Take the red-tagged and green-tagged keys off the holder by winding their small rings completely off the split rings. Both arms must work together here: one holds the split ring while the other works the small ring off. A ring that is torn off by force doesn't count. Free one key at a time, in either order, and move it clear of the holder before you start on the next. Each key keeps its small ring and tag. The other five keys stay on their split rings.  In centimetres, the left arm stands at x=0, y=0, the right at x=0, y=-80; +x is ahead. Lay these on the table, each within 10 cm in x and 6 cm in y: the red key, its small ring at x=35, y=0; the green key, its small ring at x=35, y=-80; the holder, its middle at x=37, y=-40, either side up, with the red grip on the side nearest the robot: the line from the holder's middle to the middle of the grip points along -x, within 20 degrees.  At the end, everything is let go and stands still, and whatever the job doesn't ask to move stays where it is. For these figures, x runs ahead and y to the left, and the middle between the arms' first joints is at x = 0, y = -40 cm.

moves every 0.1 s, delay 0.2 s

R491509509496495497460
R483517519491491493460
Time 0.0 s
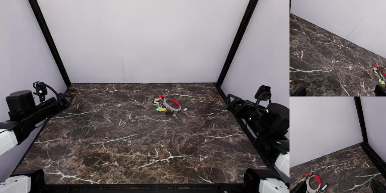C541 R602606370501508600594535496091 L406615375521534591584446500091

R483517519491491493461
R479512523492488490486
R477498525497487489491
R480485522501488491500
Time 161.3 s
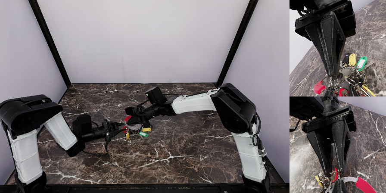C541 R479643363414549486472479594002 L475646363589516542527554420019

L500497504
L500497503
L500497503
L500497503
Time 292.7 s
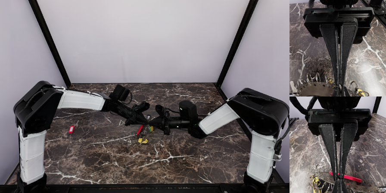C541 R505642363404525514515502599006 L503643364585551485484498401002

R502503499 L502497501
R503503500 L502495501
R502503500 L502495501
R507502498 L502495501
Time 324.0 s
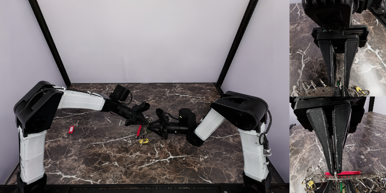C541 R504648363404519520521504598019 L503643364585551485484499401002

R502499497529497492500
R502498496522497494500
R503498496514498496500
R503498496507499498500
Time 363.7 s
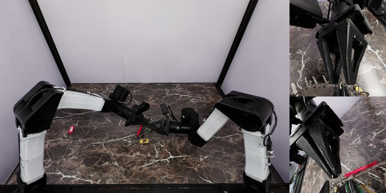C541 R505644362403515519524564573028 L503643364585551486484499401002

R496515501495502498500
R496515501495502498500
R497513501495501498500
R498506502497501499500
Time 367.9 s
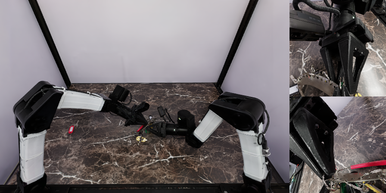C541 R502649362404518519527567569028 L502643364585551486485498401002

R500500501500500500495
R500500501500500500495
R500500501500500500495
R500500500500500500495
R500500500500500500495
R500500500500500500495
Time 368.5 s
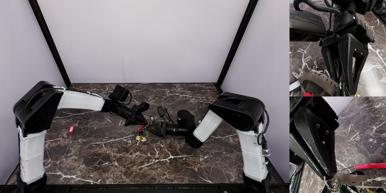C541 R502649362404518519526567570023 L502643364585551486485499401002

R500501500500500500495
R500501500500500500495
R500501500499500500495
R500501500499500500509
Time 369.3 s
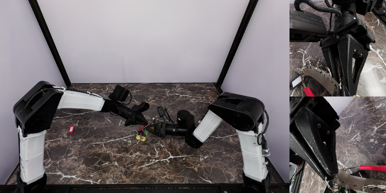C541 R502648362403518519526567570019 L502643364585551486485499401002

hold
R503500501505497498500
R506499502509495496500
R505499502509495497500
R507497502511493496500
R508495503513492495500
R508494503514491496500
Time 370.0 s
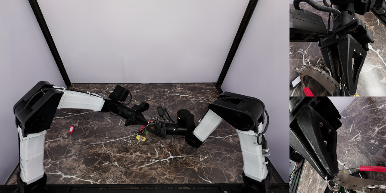C541 R502648362403518517524564573019 L503643364585551486485499401002

R508492503514491496500
R507491500510492497500
R506492500507495498500
R506492500505497499500
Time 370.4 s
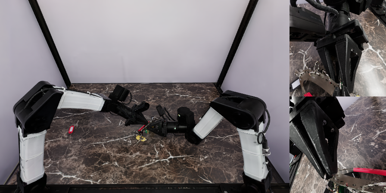C541 R503649362403519511520556581019 L503643364585551486485499401002

R505492500504498500500
R505492501504499500500
R506492501503499500500
R505492501503499500500
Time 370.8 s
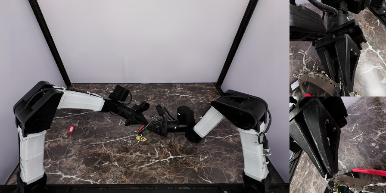C541 R503649362403520510519553583019 L503643364585551486485500401002

R504493501
R502495500
R501496499 L498503500
R500497499 L498503500
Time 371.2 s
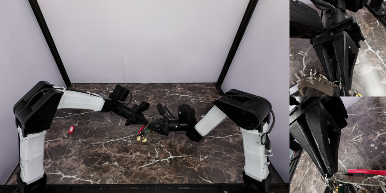C541 R504647363403521509519552583019 L503642364585550486484500401002

R500497499 L498503500
R500497499 L498503500
R500497499 L498503500
R500498500 L498503500
L498503501
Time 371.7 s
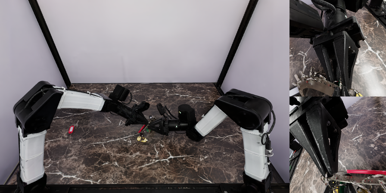C541 R504647363403521509519551584019 L503642364586550486484500401002

L498503501
L498503501
L499503500
L499503500
L499503500
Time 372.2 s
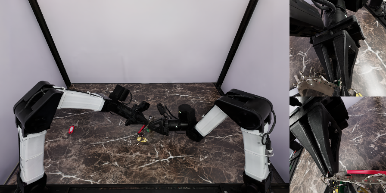C541 R504647363403521509519551584019 L503642364586550486484499401002

L499503501
L499502501
L499502501
L499502501
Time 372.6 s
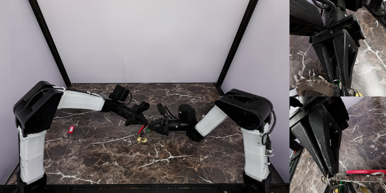C541 R504647363402520509518551584019 L503642364585550486484499401002

R501499498508499499500 L500502500
R503498495516497498500 L500502500
R503498495515497499500 L499502500
R502498496512498499500 L499502502
R501498497507499499500 L499501502
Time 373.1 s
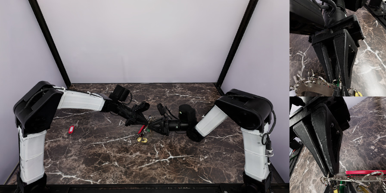C541 R504647362402520509518546587019 L503642363585550485483499401002

R501498498504499499500 L499501503
R501498498503499499500 L498501503
R500498497 L499501503
R501499498 L499501502
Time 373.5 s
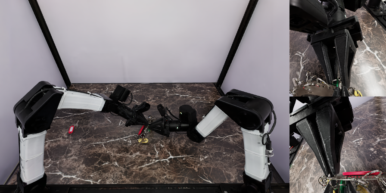C541 R505647362402520509517541590019 L504642363585550485483499401002

R501499498 L499501502
R500500498 L498502502
L498502502
L498502502
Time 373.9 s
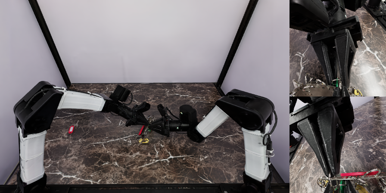C541 R505646362403520510517538591019 L504642363585550485483499401002

L498502502
L498502502
R499501495 L498502502
R500501492 L498502502
R500501492 L498502502
R500501493 L498502502
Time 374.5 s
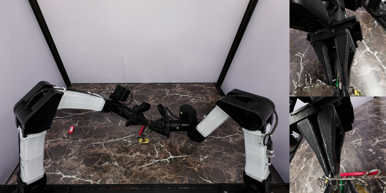C541 R505646362403520510518538591019 L504642363585550485483499402002

R499501494 L498502503
R499501495 L498503503
R499501495 L498503503
R499502495 L498503503
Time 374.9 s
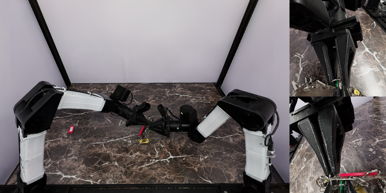C541 R505646362403521511518538591019 L504642362585549484482499402002

R499502495 L498503503
R499501495 L498502503
R499501496 L498502503
R499501496 L498503503
R499501496 L498502503
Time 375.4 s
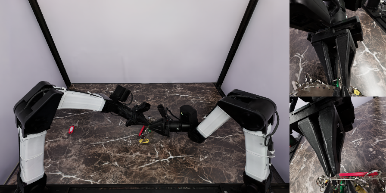C541 R505646361403521511518538591019 L504642362585550484482499402002

R499501495 L498502503
R499501496 L498502503
R499501496 L498502503
R499501497 L498502503
R499501496 L498502503
R499501497 L498502503
R500501497 L498502503
R500501497 L498502503
R500500497 L498502503
R499501497 L498502503
R499501497 L498502503
R499501497 L498502503
R500500498 L498502503
R500501498 L498502503
R500501498 L498502503
R500501496503498498500 L498502503
R500501496506497496500 L498502503
R501502495508497493500 L498502503
R502502495511496491500 L498502503
R502502495509497493500 L498503503
R501503497506497495500 L498503504
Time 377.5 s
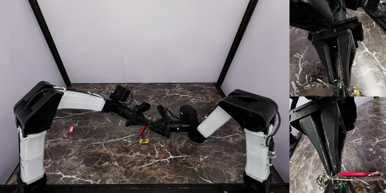C541 R506646361403522511519534592019 L504642362585549483482498402002

R501503497503498497500 L498503504
R501503497502498497500 L498503505
R500503498501499498500 L498502503
R500501499 L499502502
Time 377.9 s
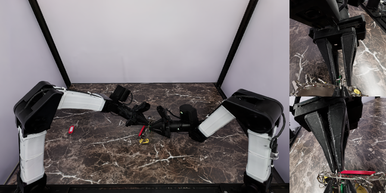C541 R506646360404525511518528594019 L504642362585550484482498402002

L499502502
L499501502
L500501502
L500501502
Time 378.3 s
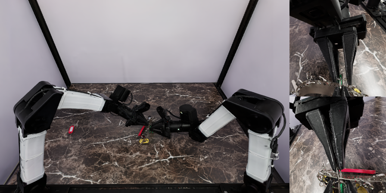C541 R506647360404526511518527595019 L504642362585550484482498402002

L500500502
L500500502
hold
hold
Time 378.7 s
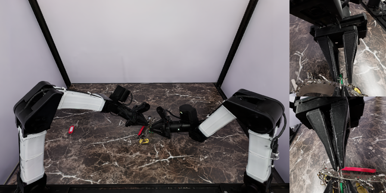C541 R506647360404527510518527595019 L503643363585550484483498402002

hold
L501499501
L502498500
L502497499
L502497499
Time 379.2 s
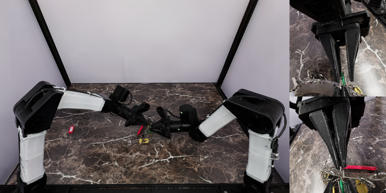C541 R506647360404527510518527595019 L503643363585551485484498401002

L502497499
L502497499
L502497499
L502497499
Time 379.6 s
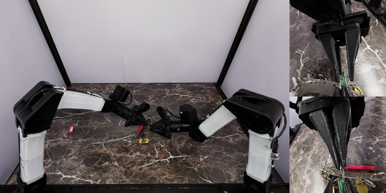C541 R506647360404527510518527595019 L503643363585551485484498401002

L502497499
L502497499
L502497499
L502497499
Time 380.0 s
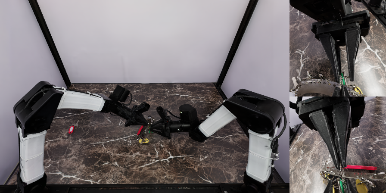C541 R506647360404527510518527595019 L503643363585551485484498401002

L502498499
L502498500
L502498499
L502498500
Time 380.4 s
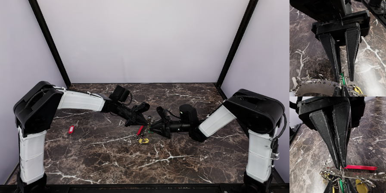C541 R506647360404527510518527595019 L503643363585551485484498401002

L502498499
L502498499
L502498500
L502498499
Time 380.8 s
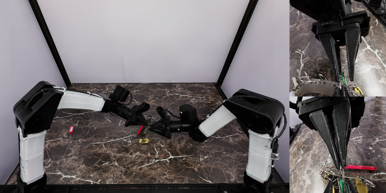C541 R506647360404527510518527595019 L503643363585551485484498401002

L502499499
L502498499
L501499499
hold
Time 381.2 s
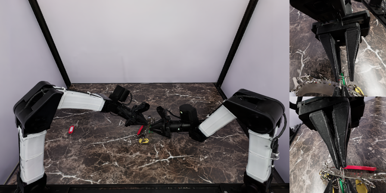C541 R506646360404527511518527595019 L503643364585551486484499401002

hold
R499500500507498499500
R499501501514497499500
R499501501520495498500
R499501501524494498500
R499501501527493498500
R498501501528493498500
R498501501529493499500
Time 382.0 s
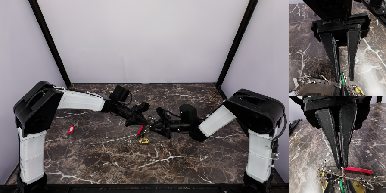C541 R506647360404527511515514598019 L503643364585551486484499401002

R498501501530493499500
R498501501530493499500
R498500501530493499500
R498500501523494499500
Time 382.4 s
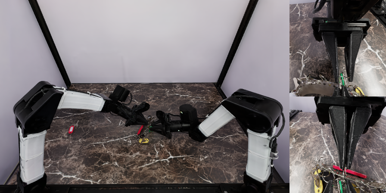C541 R506647361404526511509491599019 L503643364585551486484499401002

R498500500516496500500
R499501500510497500500
R499501500507498500500
R499501500505498500500
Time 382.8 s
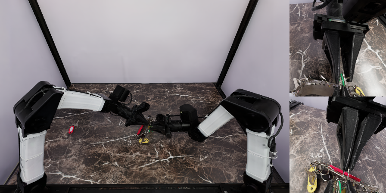C541 R506647361404525511505474596019 L503643364585551486484499401002

R499501500504499501500
R499500500503499501500
hold
hold
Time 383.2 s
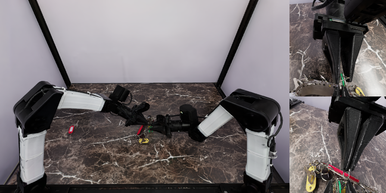C541 R506647361404524511503470595019 L503643364585551486484499401002

hold
hold
R499500500507499499500
R499500501514497498500
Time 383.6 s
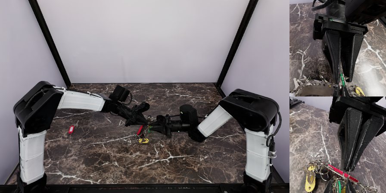C541 R506647361403524511503469595019 L503643364585551486484499401002

R499500503521496497500
R499500503524495497500
R500500504526495497500
R500499504526495497500
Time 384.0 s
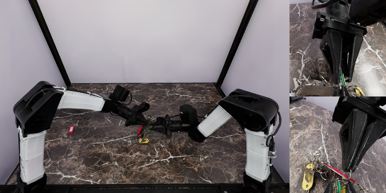C541 R506647362403524511499455589019 L503643364585551486484499401002

R500499504519496497500
R500499503512497498500
R499499502506498499500
R499499502503499499500
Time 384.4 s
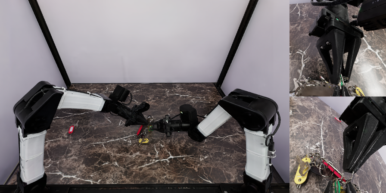C541 R506647362404524512495440579019 L503643364585551486484499401002

hold
hold
hold
hold
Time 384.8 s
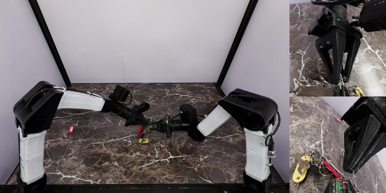C541 R506647362404524511493436577019 L503643364585551486484499401002

hold
hold
hold
hold
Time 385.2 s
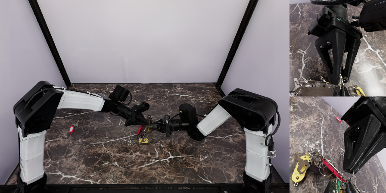C541 R506647363404524511493436577019 L503643364585551486484499401002

R501499500504500500500
R501499501509498499500
R501499502514497499500
R501499502517497498500
R501499502513498499500
R501499501509498499500
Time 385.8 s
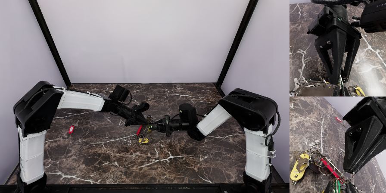C541 R506647363404524511491431572019 L503643364585551486484499401002

R501499501505499500500
R501500500503499500500
R501499500
hold
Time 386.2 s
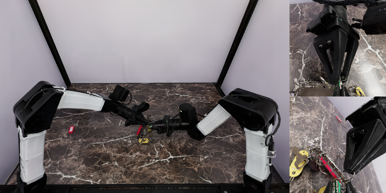C541 R506647363404524511489426566019 L503643364585551486484499401002

R501499500501500500514
R501499500501500500512
R501499501501500501508
R501499503
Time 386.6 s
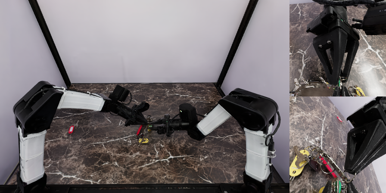C541 R506648363404524511488425565027 L503643364585551486484499401002

R501499503
R501499502
R501499502
hold
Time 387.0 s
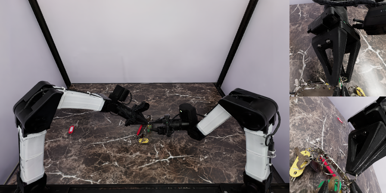C541 R506647363403524510488425565031 L503643364585551486484499401002

hold
R501502501
R501504501
R501505501
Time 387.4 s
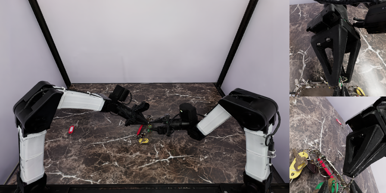C541 R506646363403522510489424564031 L503643364585551486484499401002

R501505501
R501505501
R501505501
R501505501
R501504501
R501504501
R501504500
R501504500
R501504499
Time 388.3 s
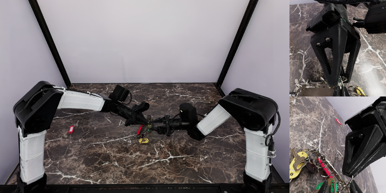C541 R506646363403522511489423563031 L503643364585551486484499401002

R501503499
R501502499
R501502499
R501502499
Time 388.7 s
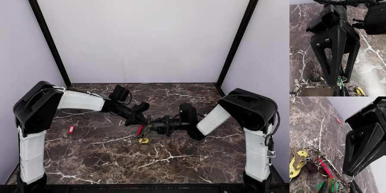C541 R506647363403523511489424564031 L503643364585551486484499401002

R500501498
R500501499
hold
hold
hold
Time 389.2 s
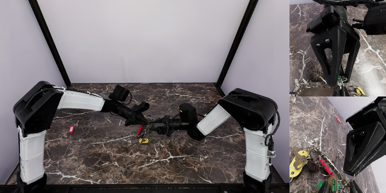C541 R506647363403523511489424564031 L503643364585551486484499401002

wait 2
R500500499492502501500
R500500499485504502500
R500500498478505503500
R500499499475506504500
R500497499474507505500
R500497500473507505500
